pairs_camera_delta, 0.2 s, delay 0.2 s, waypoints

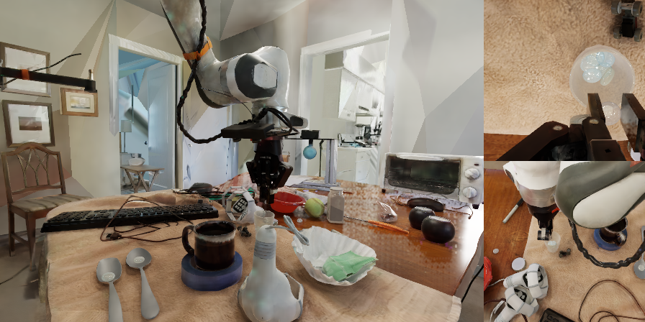R 62 91 586, -3 100 9, -66 -8 75, 16. Camera 242, 2 -100 -9

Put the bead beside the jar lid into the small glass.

position x=-6 y=-5 z=-6 rotation rx=+0.2 ry=+0.4 rz=+0.0 grip=-16
